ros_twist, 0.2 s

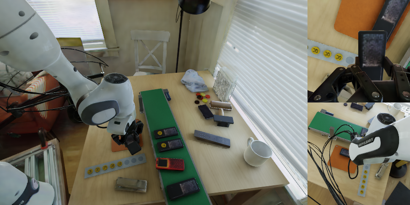R 403 26 88, 0 -1 -100, 100 3 0, 50. Camera 303 -359 679, 38 63 -68, 85 -53 -2

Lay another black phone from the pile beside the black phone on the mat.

twist: {linear: {x: -0.019, y: 0.132, z: -0.053}, angular: {x: 0.01, y: -0.02, z: -0.37}}
gripper: {position: 0.030}
